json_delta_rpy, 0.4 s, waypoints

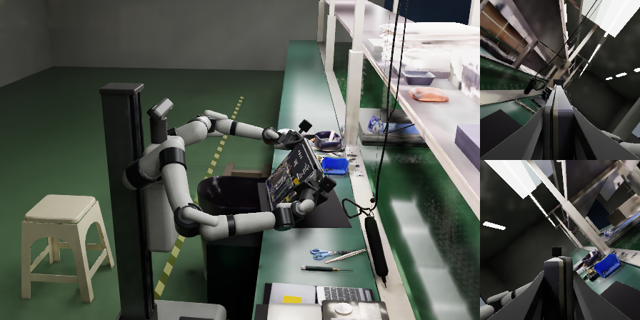R 595 -94 184, 24 87 43, 78 10 -62, 23. L 549 244 190, 41 -84 35, -78 -12 62, 22. Base. Camera 537 -1744 832, -11 93 -34, 99 12 0

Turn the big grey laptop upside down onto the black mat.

{"right": {"position": {"x": -2.4, "y": 11.1, "z": -8.8}, "rotation": {"roll": -0.3, "pitch": 1.2, "yaw": 1.4}, "grip": 0.00}, "left": {"position": {"x": 0.9, "y": -4.6, "z": -8.1}, "rotation": {"roll": 1.4, "pitch": 2.0, "yaw": -0.7}, "grip": 0.00}, "base": {"forward": 0.0, "left": -0.2, "turn_left": -0.1}}
